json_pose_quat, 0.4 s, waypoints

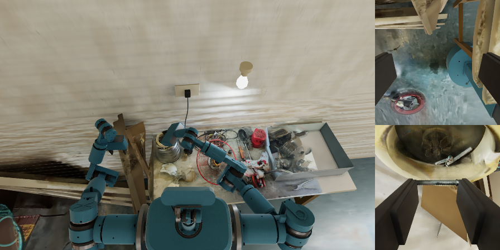R 576 163 214, 35 62 -70, -90 44 -7, 35. L 464 418 213, 1 -2 -100, -1 -100 2, 72. Camera -155 -5 1405, 56 1 -83, 0 -100 -1
{"right": {"position": [0.576, 0.163, 0.214], "rotation": [0.343, -0.498, 0.776, 0.178], "gripper": 0.035}, "left": {"position": [0.464, 0.418, 0.213], "rotation": [0.010, 1.000, -0.003, 0.004], "gripper": 0.072}}

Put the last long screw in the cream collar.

{"right": {"position": [0.578, 0.168, 0.205], "rotation": [0.342, -0.499, 0.776, 0.177], "gripper": 0.032}, "left": {"position": [0.466, 0.418, 0.214]}}
